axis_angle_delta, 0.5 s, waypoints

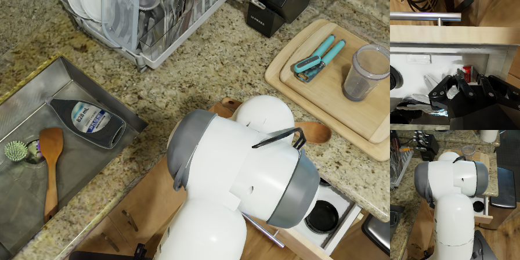R 472 -163 44, 0 -1 -100, 56 83 0, 43. Camera 1 -60 1199, 45 4 -89, 9 -100 0

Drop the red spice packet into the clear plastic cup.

position: 0.3 0.0 -0.6; rotation: -0.40 0.17 -0.90 0.1; gripper: 0.3
